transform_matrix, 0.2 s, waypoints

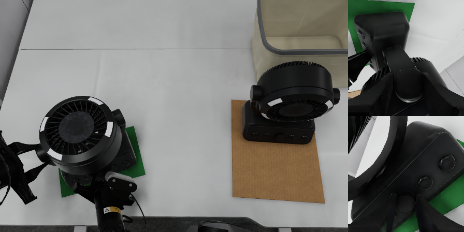R 229 216 45, 83 33 -45, -7 -75 -66, 27. L 233 335 182, 60 -36 -71, 78 47 41, 39. Camera 0 3 854, 45 2 -89, 2 -100 -2
right matrix: 0.558 -0.065 0.827 0.229 -0.578 -0.745 0.332 0.216 0.595 -0.664 -0.454 0.045; gripper: 0.027
left matrix: -0.187 0.778 0.600 0.233 0.803 0.473 -0.363 0.335 -0.566 0.413 -0.713 0.182; gripper: 0.039

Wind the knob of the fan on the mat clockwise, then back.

right matrix: 0.561 -0.079 0.824 0.228 -0.590 -0.736 0.331 0.217 0.580 -0.672 -0.460 0.045; gripper: 0.020
left matrix: -0.188 0.778 0.599 0.233 0.803 0.473 -0.363 0.335 -0.566 0.412 -0.714 0.182; gripper: 0.020
